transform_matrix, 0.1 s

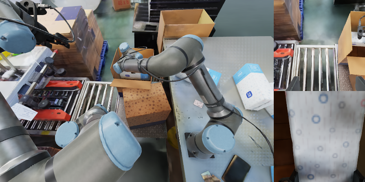R 669 70 284, 20 -18 -96, 97 -8 21, 77. L 373 405 760, 50 0 -86, -1 -100 -1, 87. Camera -106 -8 1102, 54 5 -84, 3 -100 -4
right matrix: 0.119 0.973 0.197 0.669 0.979 -0.082 -0.184 0.070 -0.163 0.215 -0.963 0.284; gripper: 0.077
left matrix: 0.864 -0.007 0.504 0.373 -0.009 -1.000 0.002 0.405 0.504 -0.006 -0.864 0.760; gripper: 0.087

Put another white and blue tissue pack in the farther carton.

right matrix: 0.121 0.970 0.209 0.677 0.978 -0.081 -0.191 0.068 -0.168 0.228 -0.959 0.211; gripper: 0.040
